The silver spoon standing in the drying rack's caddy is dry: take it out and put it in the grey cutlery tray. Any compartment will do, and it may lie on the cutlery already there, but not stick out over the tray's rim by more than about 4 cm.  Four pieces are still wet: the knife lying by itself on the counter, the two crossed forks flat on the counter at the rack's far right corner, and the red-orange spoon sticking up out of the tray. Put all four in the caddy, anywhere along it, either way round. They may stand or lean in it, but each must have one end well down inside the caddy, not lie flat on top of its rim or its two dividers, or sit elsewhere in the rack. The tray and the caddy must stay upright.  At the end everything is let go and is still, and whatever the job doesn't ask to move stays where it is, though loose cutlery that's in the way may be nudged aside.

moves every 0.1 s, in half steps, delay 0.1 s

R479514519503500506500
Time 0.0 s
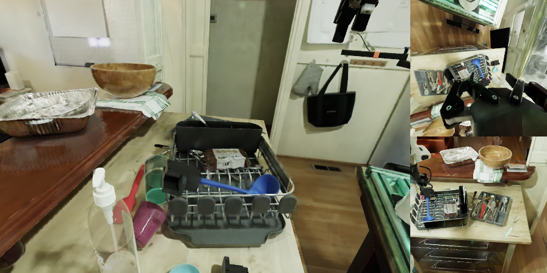C526 R571503370482596477481474405084e694454343

R459526535505498510500
R456528538505498510500
R449536548507496510461
R442538558507496512461
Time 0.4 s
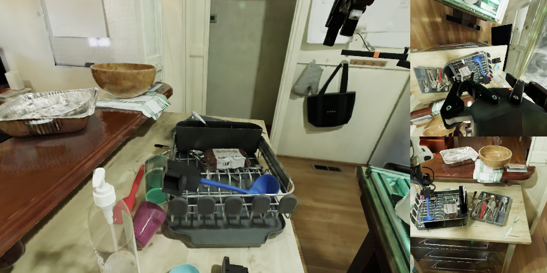C526 R567506373479595478482474405083e692453343

R437540564510496515464
R433544569510496515474
R433544569510496515484
R433544569510496515493
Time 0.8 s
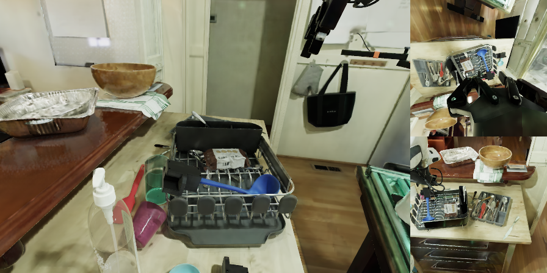C526 R558512381473594482485477404049e687450345

R431544567510494515500
R430544566512494517500
R430542563510494515500
R428542559509494517500
